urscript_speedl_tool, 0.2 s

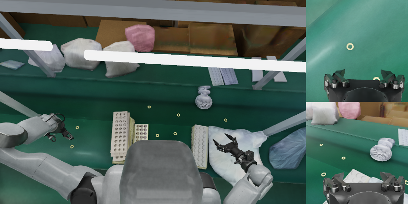R 429 1057 263, -33 57 75, 92 1 39, 89. L -586 1184 311, -1 100 0, -74 -1 67, 89. Camera 1280, 1 90 43, 100 -1 0

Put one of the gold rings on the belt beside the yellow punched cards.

speedl(in_tool([0.000, 0.000, 0.000, 0.00, 0.00, 0.00]), a=5) # right
rq_move(0) # right
speedl(in_tool([0.224, -0.140, 0.252, 0.00, 0.00, -0.09]), a=5) # left
rq_move(0) # left
